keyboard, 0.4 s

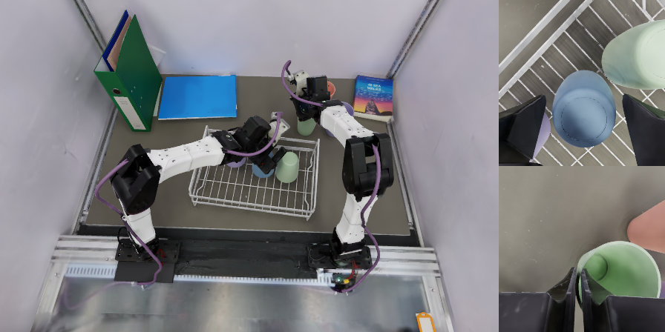R 179 849 677, -24 69 69, 90 -10 42, 6. L 52 842 489, 53 72 44, 63 1 -78, 85. Camera 970, 0 88 47, 100 0 0

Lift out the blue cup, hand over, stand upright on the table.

R> r16 z20 L> a5 r24 s4 k1 j1 x58
